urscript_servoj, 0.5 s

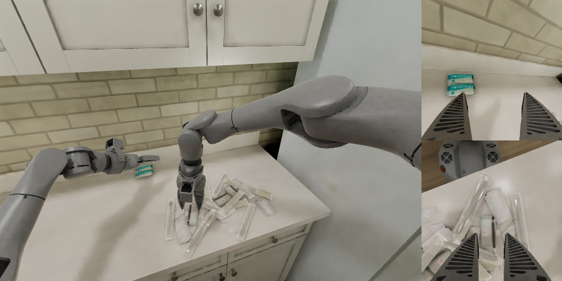R joints 47 1 -122 -65 7 22 57, 509 110 76, 5 8 -100, 6 99 8, 56. L joints 35 38 -8 -94 -75 62 17, 702 337 147, 76 -24 -61, 4 -91 41, 115. Base. Camera 54 22 651, 86 1 -51, 1 -100 -1
servoj([0.8208, 0.0245, -2.1226, -1.1390, 0.1169, 0.3923, 0.9893]) # right
rq_move(136) # right
servoj([0.6035, 0.6546, -0.1364, -1.6360, -1.3008, 1.0870, 0.2968]) # left
rq_move(10) # left
set_base([0.000, 0.000, 0.0000])

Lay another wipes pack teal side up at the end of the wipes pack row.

servoj([0.8173, 0.0510, -2.1340, -1.1471, 0.1018, 0.3645, 0.9959]) # right
rq_move(132) # right
rq_move(8) # left
set_base([0.000, 0.000, -0.0002])
